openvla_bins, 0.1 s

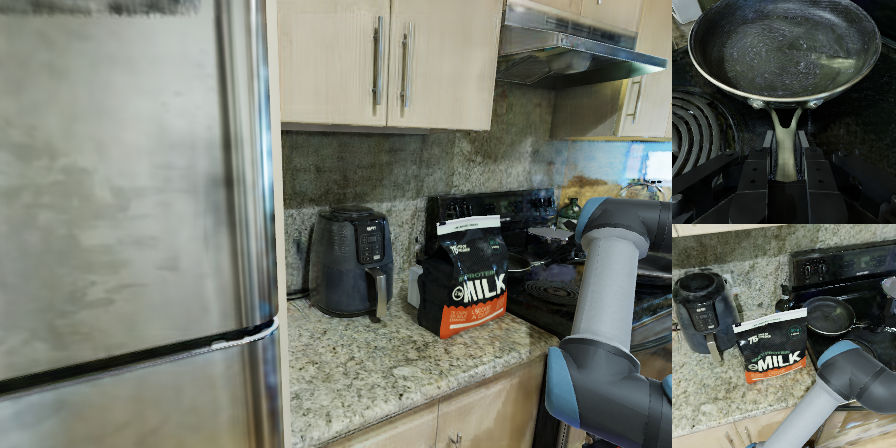R 799 146 1226, -71 61 37, 30 -21 93, 19. Camera 516, 0 -98 -22

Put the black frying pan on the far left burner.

128 126 128 129 128 128 0
